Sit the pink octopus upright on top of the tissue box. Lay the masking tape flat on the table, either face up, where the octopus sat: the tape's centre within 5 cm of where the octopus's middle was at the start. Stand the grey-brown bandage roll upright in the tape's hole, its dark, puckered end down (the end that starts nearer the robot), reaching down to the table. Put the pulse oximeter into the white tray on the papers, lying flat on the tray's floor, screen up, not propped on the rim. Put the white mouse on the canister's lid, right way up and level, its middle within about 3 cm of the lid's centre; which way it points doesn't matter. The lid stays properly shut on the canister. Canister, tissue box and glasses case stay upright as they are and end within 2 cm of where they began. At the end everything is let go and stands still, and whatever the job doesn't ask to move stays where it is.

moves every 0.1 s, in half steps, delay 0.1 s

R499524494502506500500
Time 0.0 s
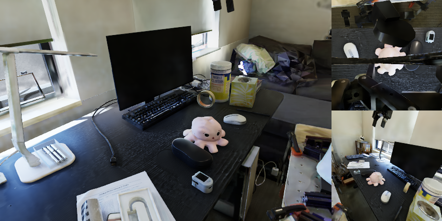C525 R544507429516596477437492423088e616444360

R496546487506510503500
R491590475512520504492
R489624460515528506492
R492650444519536507489
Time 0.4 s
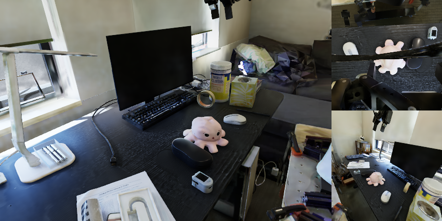C525 R542515429515597479433494426083e617444359

R495664437521540509495
R499670433521542511490
R500670431521542511494
R501670434521544511490
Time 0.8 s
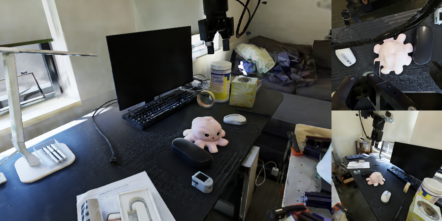C525 R539539422509599486421499439071e621444355

R499668437523544511495
R498668439523544511490
R498668443521544511494
R497666449521542509490
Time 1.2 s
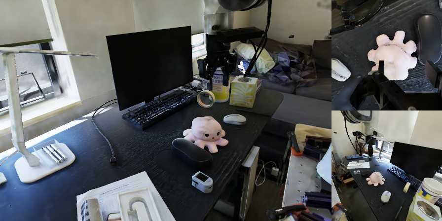C525 R537566413503600497410501456060e620444353

R496666455519542509495
R496644469515536506494
R499622482512530504500
R499588496508520503500
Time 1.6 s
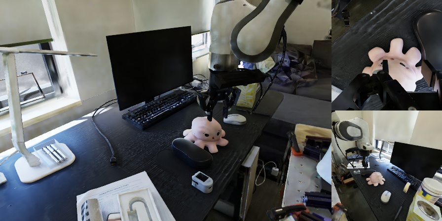C525 R536588405498600506404500474051e611444356

R497562506504512501500
R497536510502508500500
R497518510
R495506509
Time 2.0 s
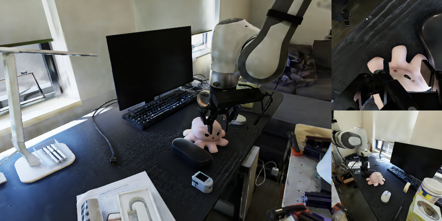C525 R537598404499600508402500479050e601445363

R495500509
R495500509
R497500508
R499502506
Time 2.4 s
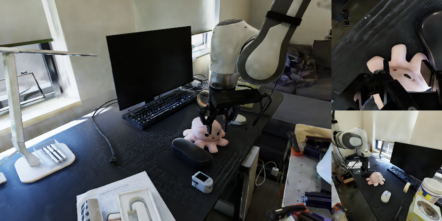C525 R536598405498600509402500480050e600445364

R500502502
hold
hold
hold
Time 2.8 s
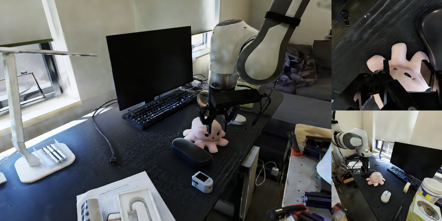C525 R536599406498600509402500481050e600445364

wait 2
R498520502
R498542502
R497566504
R495584505
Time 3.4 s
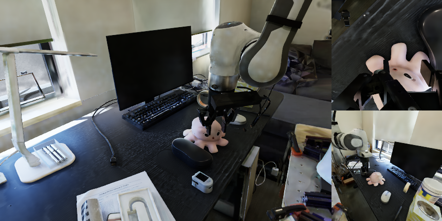C525 R536601406498599510402500480050e598446367

R495590509
R494592515
R494578513
R493562509
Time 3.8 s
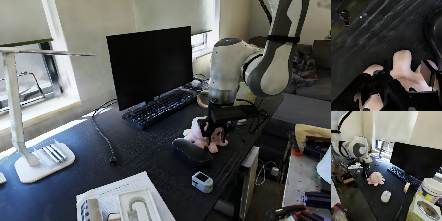C525 R536612407498600509402500480050e589451378

R491546507
R491536507
R493522505
R495512505
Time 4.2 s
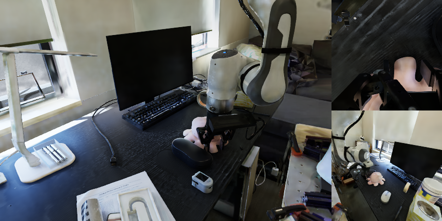C525 R536619407498600508402500481050e581456384

R495504503
R497498504
R497498504
R499498504
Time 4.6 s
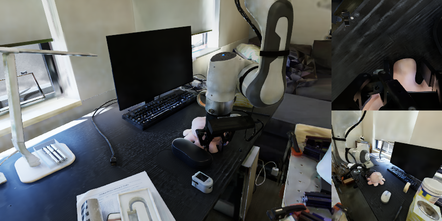C525 R535621408499600508402500481050e579457384

hold
hold
hold
hold
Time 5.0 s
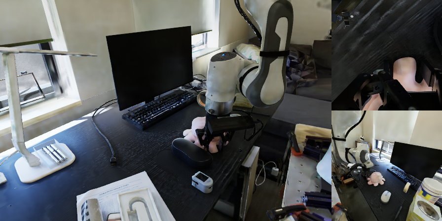C525 R535621408499600509402500481050e578457383

hold
hold
R500498500500500500460
R500498500500500500460
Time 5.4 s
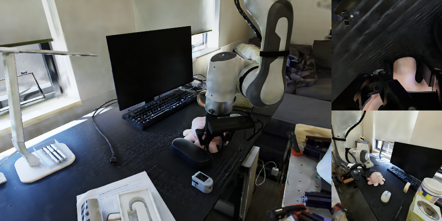C525 R535621408499600509402500481049e578457383

R500498500500500500460
R500498500500500500462
R500498500500500500467
R500498500500500500467
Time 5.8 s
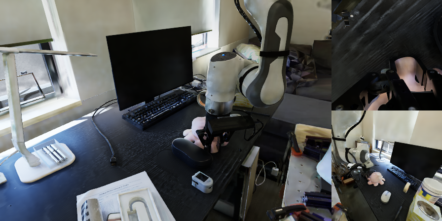C525 R535621408498600509402500481033e578457383

R500498500500500500467
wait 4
R503476505
R507456511
R514428518
R525408524
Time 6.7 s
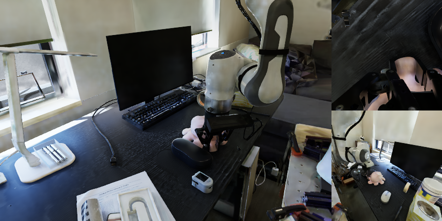C525 R534618409498600508402499482033e581455383

R539394528500504498490
R548388529503506496490
R570388546503512496490
R588390561503516496490
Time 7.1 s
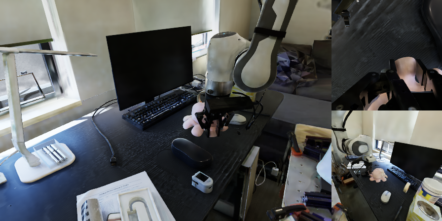C525 R535605414498600508401499486033e593449375

R607400584500518498490
R619412600500520498490
R628430611500522500490
R627444615498524500490
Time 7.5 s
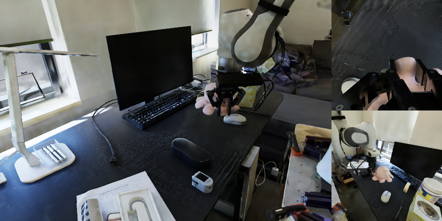C525 R549591428500600510400500496033e605445363

R625456615498524500490
R621462616496524499490
R616464621496522499490
R616466625496522499490
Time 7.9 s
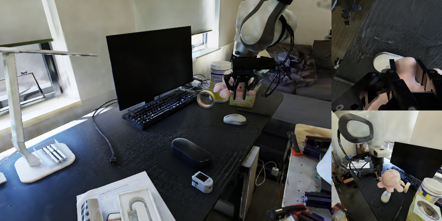C525 R568584446500599511401499511033e611444361

R615470631496522497490
R612476635494522497490
R605488644494522497490
R596496653494522497490
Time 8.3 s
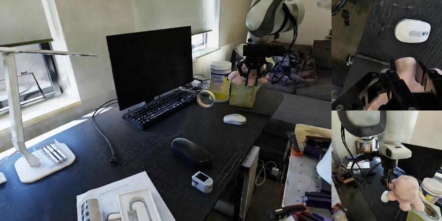C525 R585577464501599511403498525033e612444365

R558520651492520497490
R520540648492520499490
R491560608492514499490
R480570572492508499490
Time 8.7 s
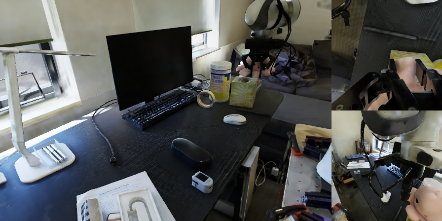C525 R595576484503599512407499535033e610447378

R483566538492506499490
R483552520
R484538514
R486532512
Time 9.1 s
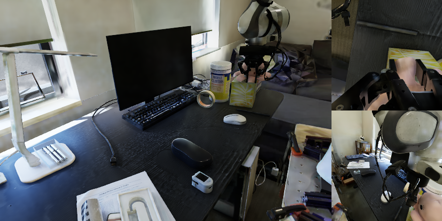C525 R594584490505600508407501538033e606451389

R486522510
R486518510
R487514508
R487512508
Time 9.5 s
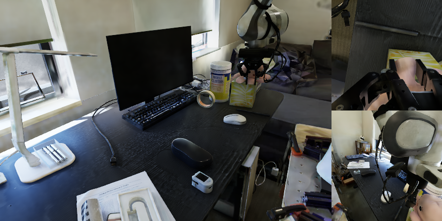C525 R594586490505600508407501538033e606451391

R487510508
R487510508
R491510507
R495508505
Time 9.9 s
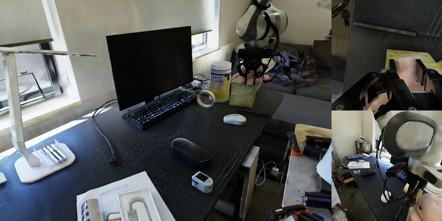C525 R593587490504600508408501538033e605452392

R499506504
hold
hold
hold
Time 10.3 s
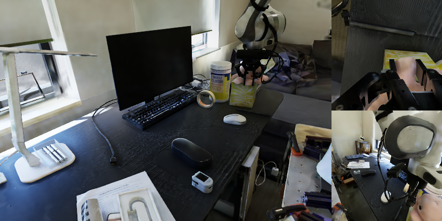C525 R592588491504600508408500539033e605452393

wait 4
R502500498500498500515
R500500498500498500515
R500500498500498500515
R500500498500498500510
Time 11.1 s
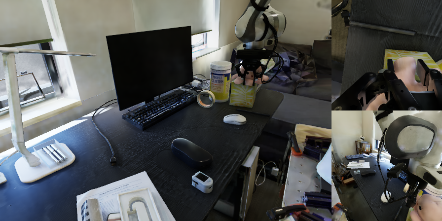C525 R593588491504600508408500539042e605452393

hold
hold
hold
hold
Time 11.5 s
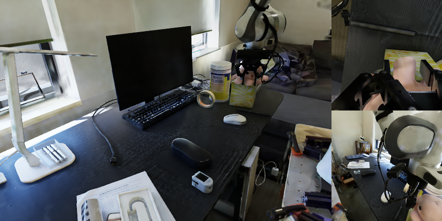C525 R593588491504600508408500538048e605452393

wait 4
R499476496
R499450494
R490434482500518502500
R482424467498534502500
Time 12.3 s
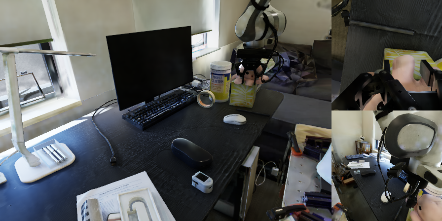C525 R592586492503600509408500538048e605452391

R469452447497558504509
R459482430495574503509
R457514419495582503513
R459532418494588501506
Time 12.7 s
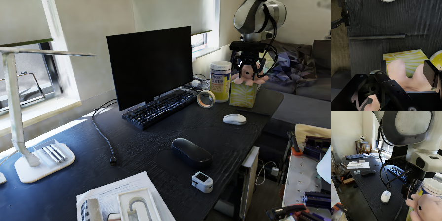C525 R587580486502600507421497561058e606449386

R462540422496590501510
R461540430498590502505
R463542434500590502510
R461544436499590504506
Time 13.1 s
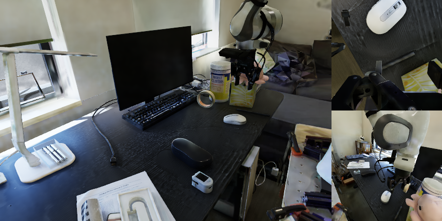C525 R580587475503600503454499589069e604449384

R460550440499592504510
R460556442497592506505
R466558455497586504509
R472560466497578504505
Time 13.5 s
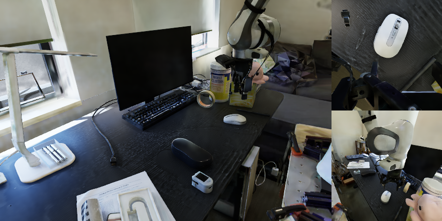C525 R574594466501600501496499600079e602449384

R482554481500554502500
R491548493500534500500
R494532499500518500500
R496518501500512500500
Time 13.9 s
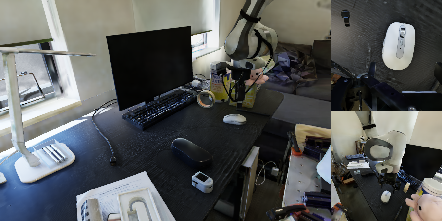C525 R572602462500600500521500598084e598451388

R494506503500508500500
R492500503500506500500
R492500503
R492500503
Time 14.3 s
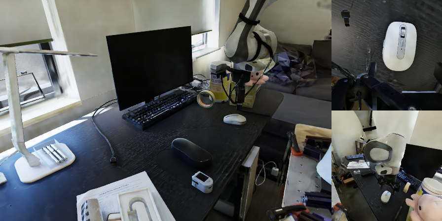C525 R572603462501600500523500597084e597452389

R492500503
R494500503
R496500501
hold
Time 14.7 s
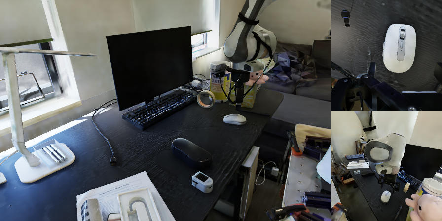C525 R571603462500600500525500597084e597452389

hold
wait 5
R502522500
R502546498500496500500
R502570500
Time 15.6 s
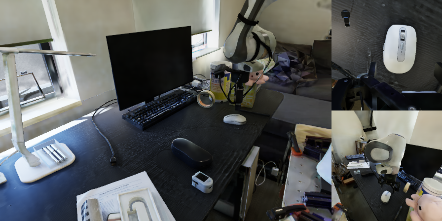C525 R571604462501600500525500597084e596453390

R502586502
R501580504
R501566506
R501548508
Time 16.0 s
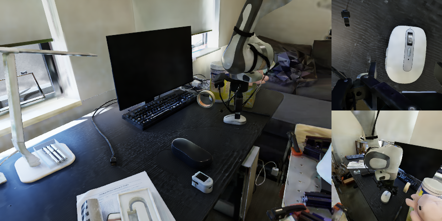C525 R572615461501600500525500597084e592457397

R501536510
R501520510
R501510508
R501504506
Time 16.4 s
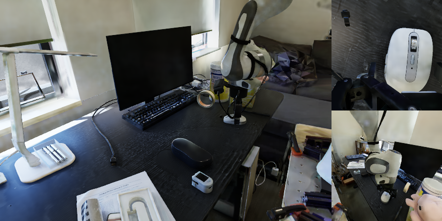C525 R572620462501600499525500597084e590461401

R499500506
R499498504
R501498504
hold
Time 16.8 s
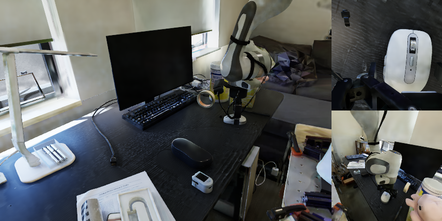C525 R571621462501600500524500597084e590461402

hold
hold
hold
hold
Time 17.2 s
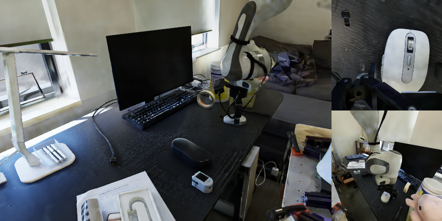C525 R572620463500600500523500597084e590461402

hold
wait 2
R500500498500500500460
R500500498500500500460
R500500498500500500460
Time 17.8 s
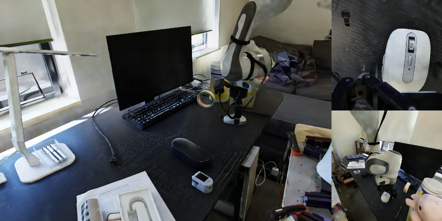C525 R572621462500600500523500597076e590461402

R500500500500500500460
R500500500500500500460
R500500500500500500460
R500500500500500500460
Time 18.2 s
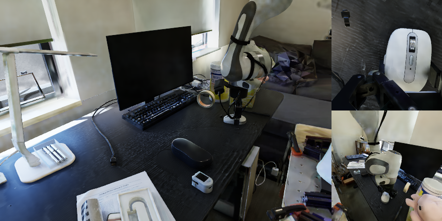C525 R572621462500600500523500597061e590461402

R500500500500500500460
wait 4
R500472500
R500446500500502500490
R500394500500506500490
R501348496498508500490
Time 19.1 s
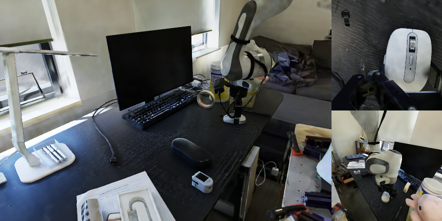C525 R571619463500600501524499597061e591460400

R501310494498512500490
R501290492498514500490
R504288503498516500490
R506296517498516498490
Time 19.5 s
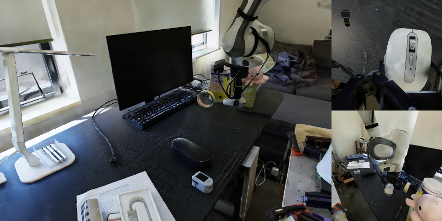C525 R571596466499600500527500596061e599451386

R505314551498516498490
R502334583499516496490
R501368621499516494490
R501398650499516494490
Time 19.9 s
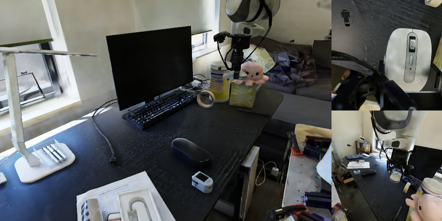C525 R570569473497600501533500594061e607446375

R502434672497518492490
R500464688495518491490
R496488699493518493490
R491500705493516493490
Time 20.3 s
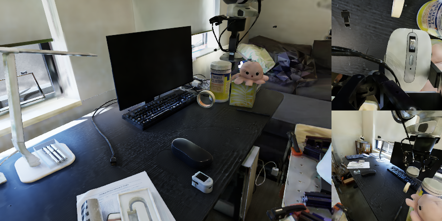C525 R570556495497600503540499592061e603450384

R490518699493514493490
R489528690495512493490
R490544640495508493490
R493554594497504494490
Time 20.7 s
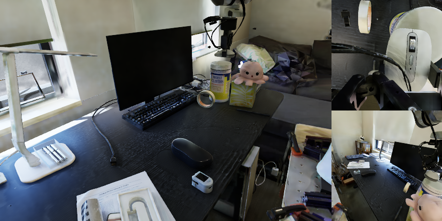C525 R569558520498600502547500588061e594462404

R495546552497502495490
R494530525
R496514516
R498506512
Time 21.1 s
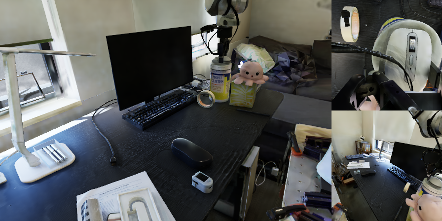C525 R569568528499600500548500588061e591471413

R500498512
R500498512
R500498512
R500498512
R500498512
R500498512
R501498510
R501498506
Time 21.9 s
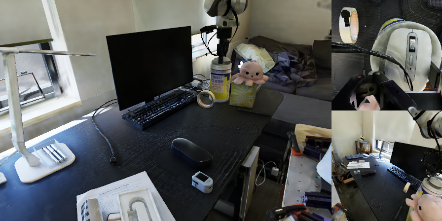C525 R568568529499600500548500588061e590472414

hold
hold
R499498496
R499498494
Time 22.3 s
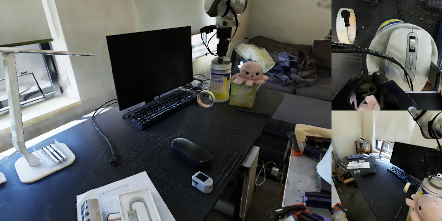C525 R569568530500600501548500588061e590472415

R499498494
R499498496
hold
hold
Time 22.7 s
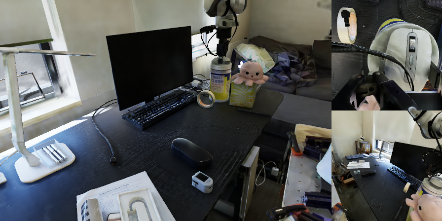C525 R568568530500600500548500588061e590473415

hold
hold
R500498498500500500519
R500498498500500500519
R500498498500500500519
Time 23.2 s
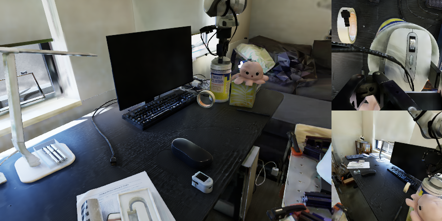C525 R568568530500600500548500588064e590473415

R500498498500500500513
R500500498500500500505
hold
hold
